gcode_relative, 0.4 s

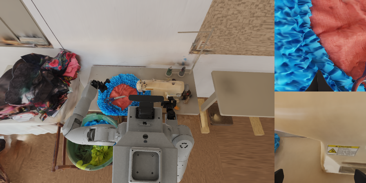R 441 -249 146, 92 -1 -38, -1 -100 1, 89. L 566 356 86, 26 -38 -89, -81 -59 1, 0. Camera -185 41 1474, 47 0 -88, 2 -100 1

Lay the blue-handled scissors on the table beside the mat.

T2 G91 G1 X-10.1 Y-10.5 Z-1.3 A1.0 B0.8 C-1.4 S14.9
